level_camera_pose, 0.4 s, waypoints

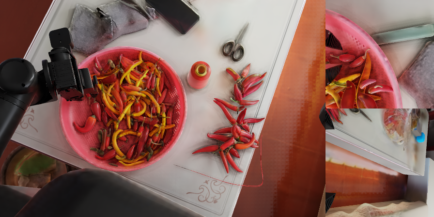R 435 769 161, 8 59 80, 99 2 -11, 94. L -218 926 213, 0 100 0, 97 0 26, 24. Camera 967, 0 98 18, 100 0 0
R609692290508559580599502489094 L445732303500600500597500526024

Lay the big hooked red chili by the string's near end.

L445736304500600500597500526023
